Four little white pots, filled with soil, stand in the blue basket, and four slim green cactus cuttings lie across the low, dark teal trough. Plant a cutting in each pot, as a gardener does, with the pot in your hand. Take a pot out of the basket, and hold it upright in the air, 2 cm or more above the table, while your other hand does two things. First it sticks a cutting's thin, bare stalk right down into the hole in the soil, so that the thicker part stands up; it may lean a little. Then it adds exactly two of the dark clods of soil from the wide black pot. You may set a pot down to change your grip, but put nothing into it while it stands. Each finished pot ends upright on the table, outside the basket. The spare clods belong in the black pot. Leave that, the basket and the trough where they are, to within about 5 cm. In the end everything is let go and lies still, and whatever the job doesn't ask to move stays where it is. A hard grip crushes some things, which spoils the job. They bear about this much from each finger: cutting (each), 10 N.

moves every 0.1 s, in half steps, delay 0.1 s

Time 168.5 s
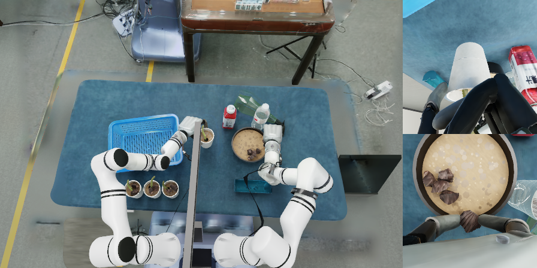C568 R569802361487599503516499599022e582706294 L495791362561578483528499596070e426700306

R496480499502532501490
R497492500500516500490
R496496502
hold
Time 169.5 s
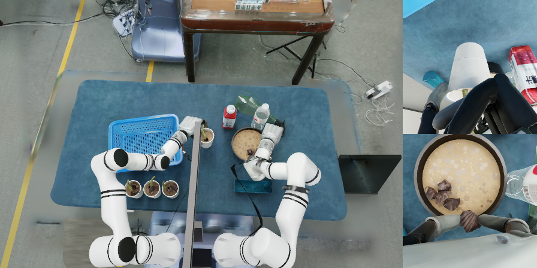C568 R567799360487599505535500594022e575706298 L495791362561578483528499596070e426700306

R418446480504492522490 L534500495
R400438478504492525490 L564500490
R398438474507496525490 L583500488
R403446477509496521490 L595498485
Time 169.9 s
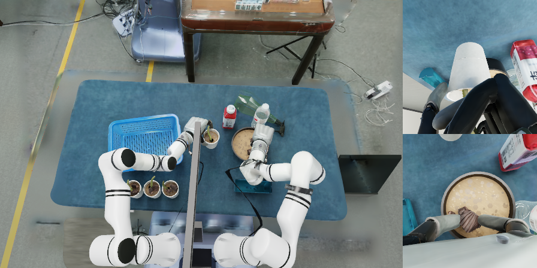C568 R550788356471595507531502595022e575699298 L503791361560578483528499596070e434700306

R414456480512494518490 L592498485
R427486492507494510490 L569498490
R433508504504496505490 L545500493
R451516509 L518500498
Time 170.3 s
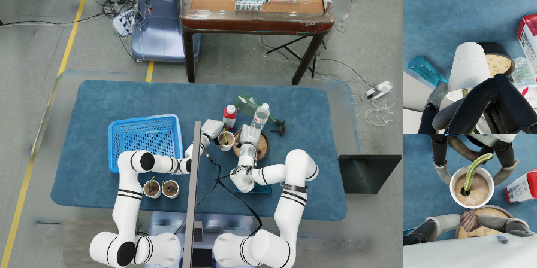C568 R533782353461591512527500596022e571700300 L519791358560578483528499596070e447701306

R467516508 L507498500
R484510506
R493502503
hold
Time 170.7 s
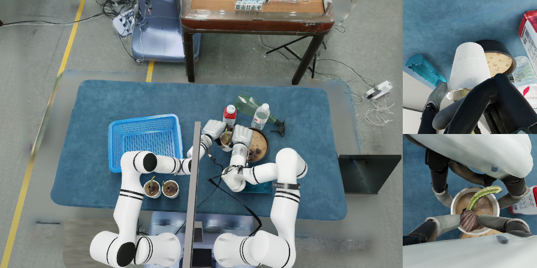C568 R527785354460591512527500596022e565703302 L520791358561578483528499596070e448701305

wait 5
R502500501500500500520
R500500500500500500520
R500500500500500500515
R500500500500500500505
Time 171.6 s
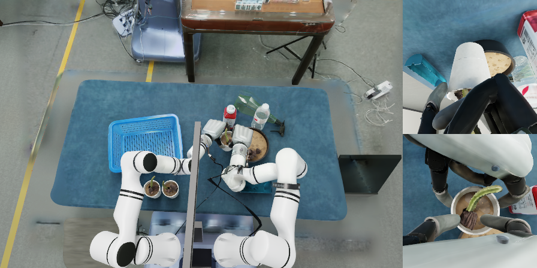C568 R527785354460591512527499596029e565703302 L520791358561578483528499596070e448701305

hold
hold
hold
R519494494 L483500503
